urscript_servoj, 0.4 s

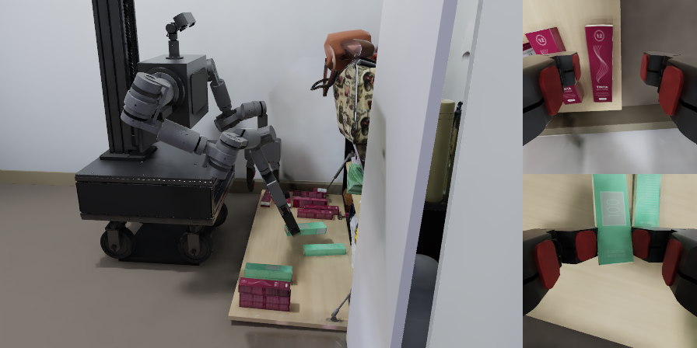R joints 154 -102 -7 60 -134 64 67, 474 -13 78, 39 13 -91, 28 -96 -2, 15. L joints -102 -68 147 -121 -19 117 31, 302 412 90, -1 18 -98, -99 12 4, 106. Camera 516 -1777 973, -10 93 -34, 99 10 0
servoj([2.6886, -1.7760, -0.1150, 1.0466, -2.3472, 1.1235, 1.1637]) # right
rq_move(219) # right
servoj([-1.7832, -1.1800, 2.5638, -2.1163, -0.3340, 2.0422, 0.5492]) # left
rq_move(0) # left

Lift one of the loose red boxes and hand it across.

servoj([2.5877, -1.4869, -0.0158, 1.5659, -2.5368, 1.3994, 1.3662]) # right
rq_move(242) # right
rq_move(2) # left
